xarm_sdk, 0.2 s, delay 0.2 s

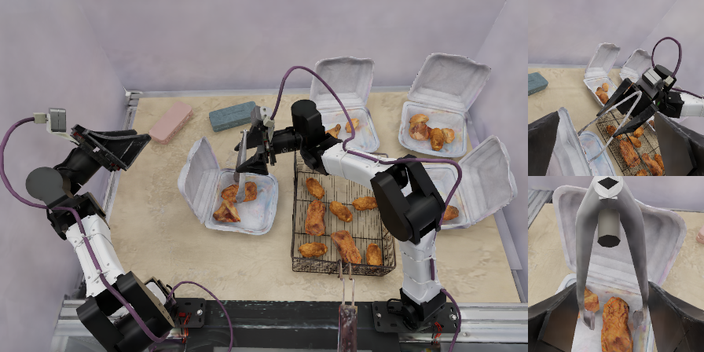R 343 119 207, -14 98 -10, 99 14 -2, 61. L 292 317 376, 80 -59 13, -54 -62 57, 87. Camera -157 3 986, 50 6 -87, 3 -100 -5
right.set_servo_cartesian([343.2, 119.3, 207.0, -169.8, -84.4, 88.1])
right.set_gripper_position(593)
left.set_servo_cartesian([291.8, 316.5, 376.5, 77.4, -54.4, 64.0])
left.set_gripper_position(837)

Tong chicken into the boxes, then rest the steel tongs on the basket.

right.set_servo_cartesian([341.4, 116.3, 221.7, -163.9, -83.3, 82.4])
right.set_gripper_position(559)
left.set_servo_cartesian([291.9, 316.6, 376.3, 77.4, -54.4, 64.0])
left.set_gripper_position(850)
